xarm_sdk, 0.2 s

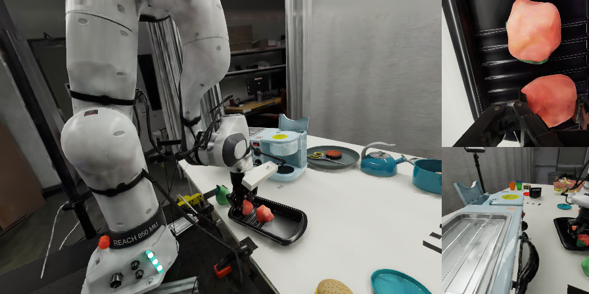R 321 48 27, 0 1 -100, -98 -22 0, 46. Camera 56 -424 466, 39 86 -33, 87 -46 -17
arm.set_servo_cartesian([321.4, 48.2, 27.4, -179.7, 0.4, -77.4])
arm.set_gripper_position(443)

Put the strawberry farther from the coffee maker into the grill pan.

arm.set_servo_cartesian([328.8, 46.6, 20.7, -179.8, 0.2, -77.4])
arm.set_gripper_position(58)
